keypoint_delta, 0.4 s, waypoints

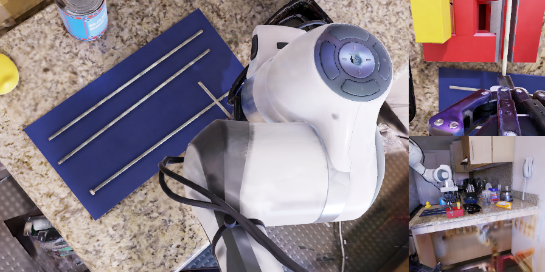R 176 636 96, 0 100 0, -73 0 -69, 3. Camera 708, 19 98 11, 98 -19 0

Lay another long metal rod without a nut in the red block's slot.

R500514500497500496504500502
